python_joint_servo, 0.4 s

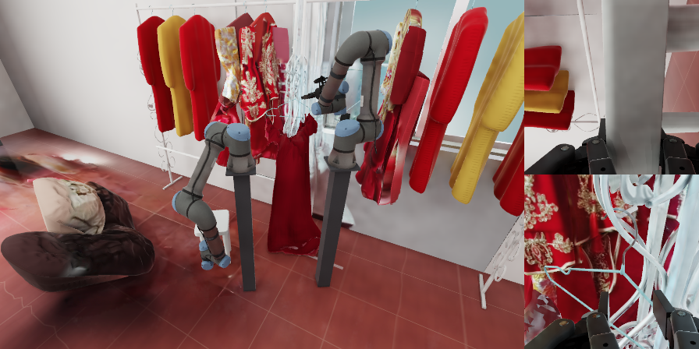R joints -71 -100 -143 40 109 -9, 510 -154 1281, 72 59 -36, 63 -77 1, 39. L joints 51 -226 -53 -82 49 270, 173 539 419, 100 4 1, 1 1 -100, 37. Camera -1251 210 1756, 85 -3 -52, -5 -100 -2
right.servo_j([-1.236, -1.737, -2.492, 0.701, 1.897, -0.151])
right.gripper.move(0.039)
left.servo_j([0.886, -3.953, -0.920, -1.426, 0.853, 4.714])
left.gripper.move(0.037)

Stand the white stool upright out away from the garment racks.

left.servo_j([0.885, -3.976, -0.887, -1.448, 0.853, 4.714])
left.gripper.move(0.000)
